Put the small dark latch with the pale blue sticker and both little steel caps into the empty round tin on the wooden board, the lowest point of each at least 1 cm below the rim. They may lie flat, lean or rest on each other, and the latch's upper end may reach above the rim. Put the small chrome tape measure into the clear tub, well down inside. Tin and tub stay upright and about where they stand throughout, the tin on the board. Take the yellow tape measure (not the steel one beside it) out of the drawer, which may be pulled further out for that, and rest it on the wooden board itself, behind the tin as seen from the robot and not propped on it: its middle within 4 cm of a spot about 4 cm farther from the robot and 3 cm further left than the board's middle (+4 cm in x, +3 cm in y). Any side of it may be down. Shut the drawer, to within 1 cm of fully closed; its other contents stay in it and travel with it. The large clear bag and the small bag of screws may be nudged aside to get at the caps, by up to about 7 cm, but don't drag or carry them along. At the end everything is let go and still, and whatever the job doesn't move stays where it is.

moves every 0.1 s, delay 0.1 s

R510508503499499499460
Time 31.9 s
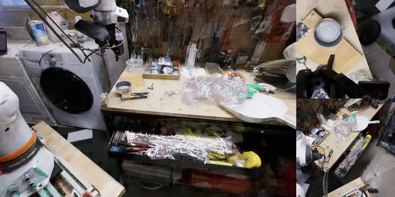C537 R456566417489596527417476550087e396468307

R520516507497497498460
R538530513495494497460
R554540518492492496460
R566548523491491495460
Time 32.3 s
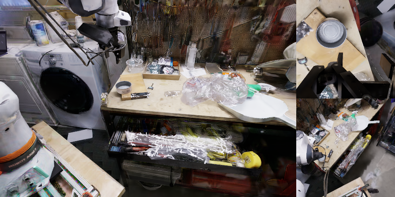C537 R460571418489596524415478548053e400468314

R572552527489491494469
R574554529489490494479
R575553530489490493490
R575552530489489493500
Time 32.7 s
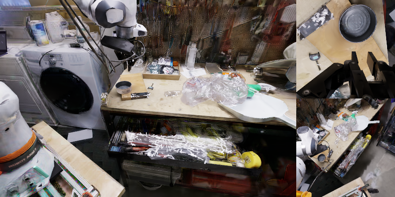C537 R478587424492599514410487542022e411471334

R576551529490489493500
R571546527491490494500
R566542525491491495500
R555533521493493495500
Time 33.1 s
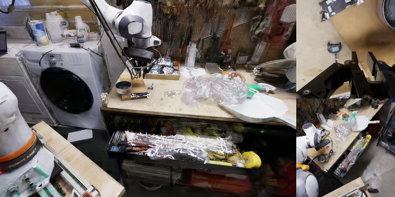C537 R495601431497600505406495535022e422479352

R544524517494494496500
R530512511496496498500
R519503507497497499500
R513497503498498500500
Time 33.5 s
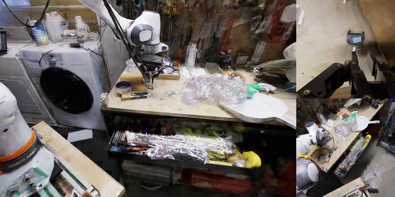C537 R504609435500600501405499531022e427486361

R508494501
R507494499
R506495499
R505497499
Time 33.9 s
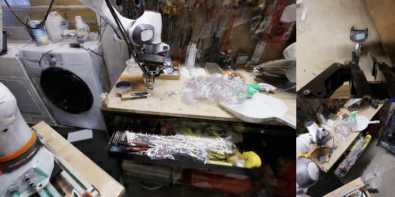C537 R505608435499600501405499531022e428487362

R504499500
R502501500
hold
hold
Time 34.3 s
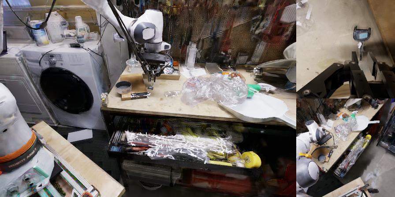C537 R506607435499600500405499530022e429488362

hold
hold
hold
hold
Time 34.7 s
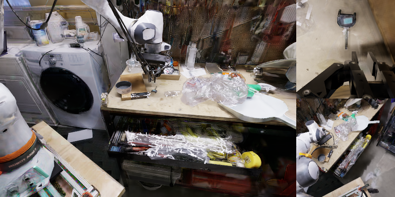C537 R506608435499600500405499530022e429488363

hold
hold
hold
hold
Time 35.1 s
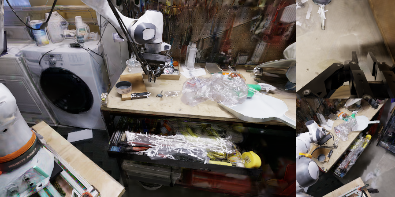C537 R506608435499600500405499530022e429488363

hold
R507500486
R514501473500502499500
R523502455500503500500
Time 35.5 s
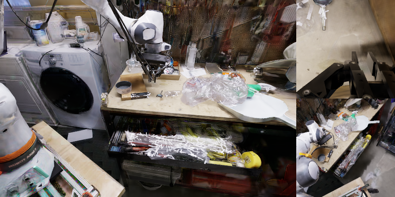C537 R508608434500600499405500530022e430488362

R527504442500504500500
R522503446501504500500
R515502455502503500500
R504499475503502499500
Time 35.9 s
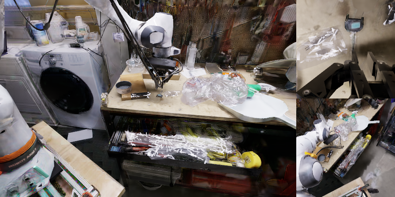C537 R518609418499600497406500534022e432487359

R497498491503501499500
R493498500503501499500
R492499502503500499500
R492499502503500499500
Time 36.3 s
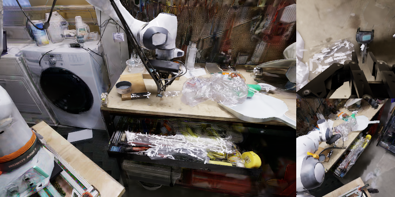C537 R519609415499600497406500535022e433487358

R492499502503500499500
R493499502503500499500
R494499501
R496499501
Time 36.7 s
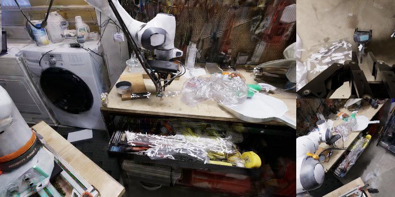C537 R518609415500600498406501534022e432486357

R498499501
hold
hold
R502501501
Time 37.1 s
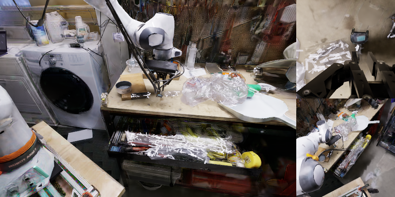C537 R517608415500600500406500535022e431485356

R502502501
R502502500
R502502500
R502502500
R502502500
R502502500
R502501500
R502501500
R502501500
R502501500
R502501501
R502501501
R502500501
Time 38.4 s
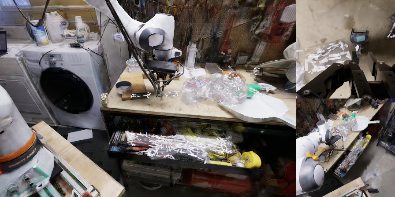C537 R517609415500600500406500534022e431485356

R502500501
R502499501
R502499501
hold
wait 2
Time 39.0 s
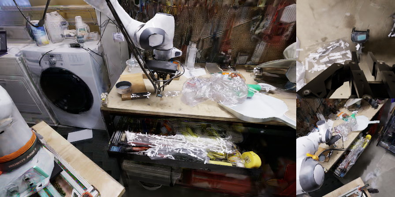C537 R517609415500600500406500534022e431485356

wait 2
R500503500
R500505501
R501507502
R501509503
R502510503
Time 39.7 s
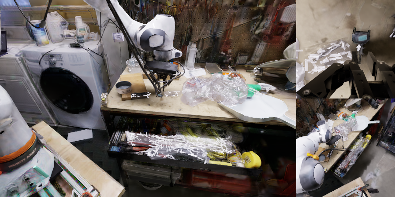C537 R517610415500600499406500535022e432486357

R502510504
R502510504
R502510504
R501509503
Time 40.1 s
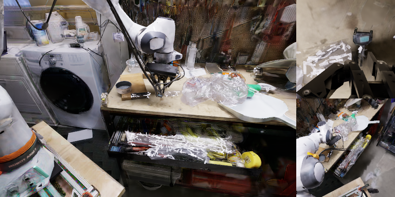C537 R518613416500600499406500535022e433487359

R501509503
R500509503
R500508503
R500510503
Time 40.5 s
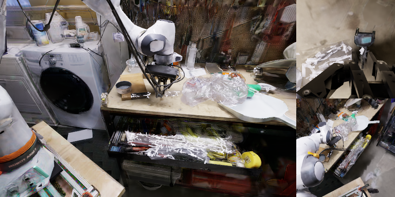C537 R518615416500600499406500535022e434488359

R500500500
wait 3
R499502501
R499503501
R499503501500500500478
R499503501500500500478
R499503501500500500481
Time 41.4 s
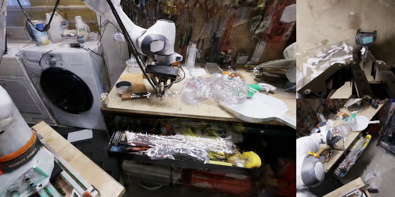C537 R519615416500600499406500535009e434488359

R498503501500500500491
R498503501
R498503501
R498503501
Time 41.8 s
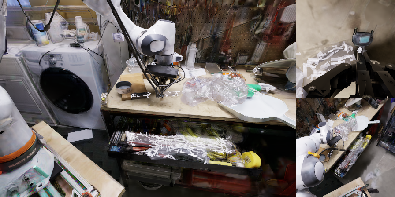C537 R519615416500600500406500535004e434488359

R498503501
R498503500
R498503500
R498503500
R498489500
R498475500
R494455500
R488437499
R468436498
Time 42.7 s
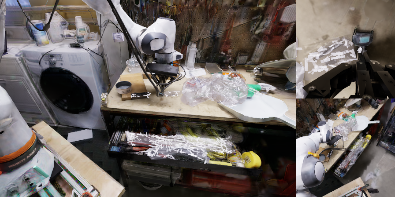C537 R519610417501600501406500534004e432486357

R449444497
R427463496497501501496
R411480494497501501496
R403489492497501501496
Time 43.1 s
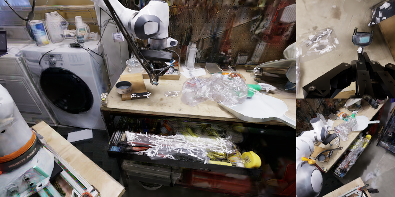C537 R506598421500600501406500534004e424479351

R403492491
R404492491
R404492491
R430491489
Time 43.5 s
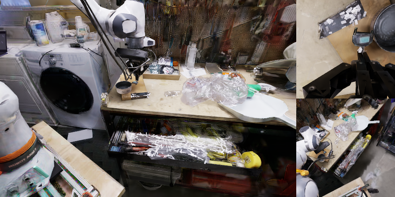C537 R478598422498600499406499533004e415473343

R457491487
R482491486
R496493486500502498496
R499494488
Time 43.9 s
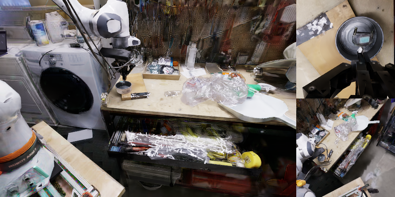C537 R468597421498600499406499534004e410470337

R499495491
R498496495
R497497499
R497499501
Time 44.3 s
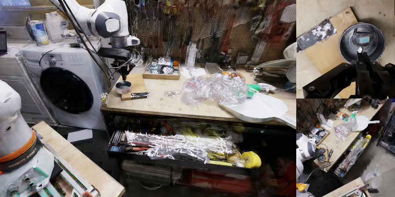C537 R468595418500600499406500535004e410470335

R498501502
R500501501
R502501501
R502501501
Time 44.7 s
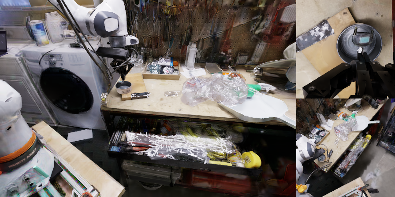C537 R467596418500600499406500535004e409470334

R502501501
R501501501
R501501501
R501501501
R501501501
R501501501
R501501501
R501501501
R501501501
R501501501
R501501502
R501500502
R501500502
R501499501
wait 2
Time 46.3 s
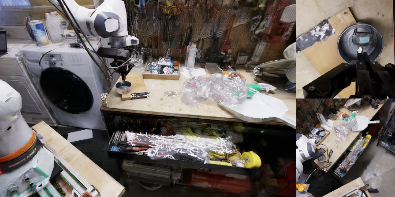C537 R468596419500600499406500535004e410470335

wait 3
R499508503
R498515506
R498521507
R497524507
R497524506
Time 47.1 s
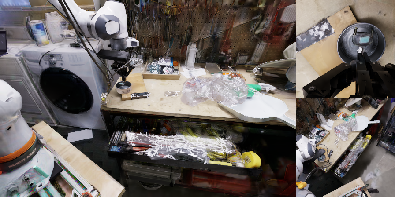C537 R468600420500600498406501534004e411471338

R497522505
R497520504
R497519503
R496513503
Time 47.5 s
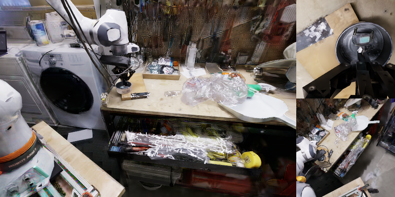C537 R468606420501600497406502534004e412472342

R496508502
R495503502502501501515
R495501503502501502515
R495500503502501502514
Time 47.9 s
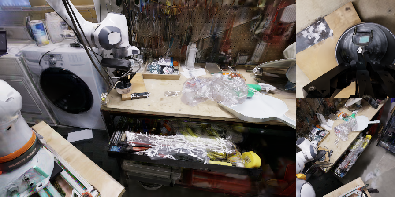C537 R468608420501600497406502534014e413473344

R495500502502501502505
R495487501
R496474500
R493459495
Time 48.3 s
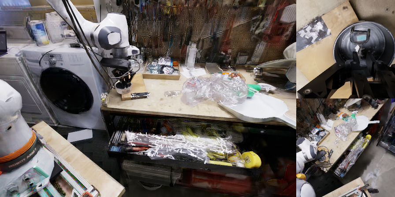C537 R468607421501600499406501534019e412472342

R489447488
R479452473500493501500
R470461460499486500500
R459477443499479500537
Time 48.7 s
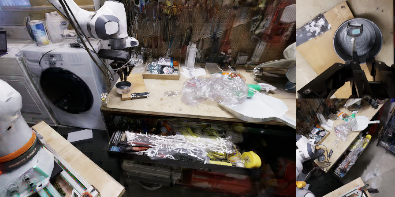C537 R466595420500600501405499530019e408470333

R450489431498475500537
R449494429499475500534
R451495431499476499524
R460494443500481499515
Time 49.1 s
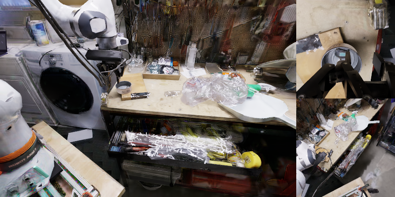C537 R454594404499600500400499507051e402468318

R468494453500485499505
R479495467500490499500
R488496477499494499500
R494497483499497499500
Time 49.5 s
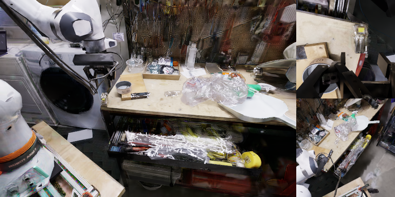C537 R447593396499600502400499495056e397468305

R497498486498498499500
R499499488
R499499488
R499498490
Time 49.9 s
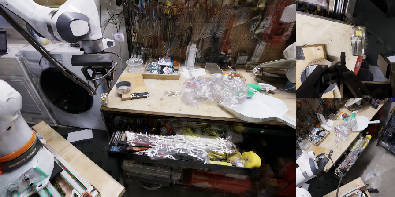C537 R446593394500600501400500494056e396469303

R499498493
R499498496
hold
hold
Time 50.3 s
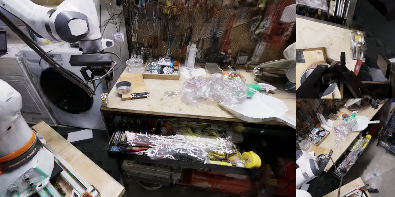C537 R446592392500600500400500493056e395469301

hold
hold
hold
hold
hold
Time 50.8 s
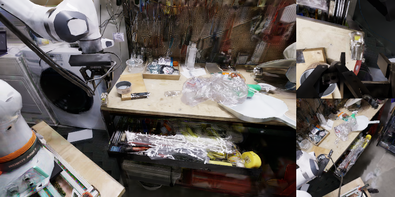C537 R446592392500600500400500493056e395469301

hold
hold
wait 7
R501499502
R501499502
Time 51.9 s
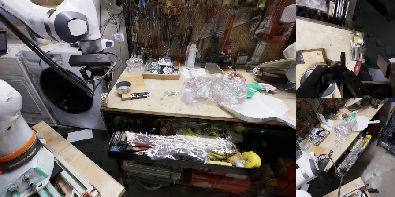C537 R446592392500600500400500494056e396469302

R501499502
R503512502
R505525502500502500500
R505536502
R504544501
R502544499
R501540499
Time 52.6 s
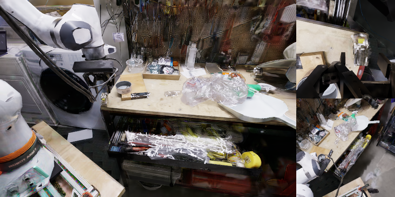C537 R447602393500600499400500495056e399468309

R500528499
R500516500
R499507500502500500460
R499502500503500500460
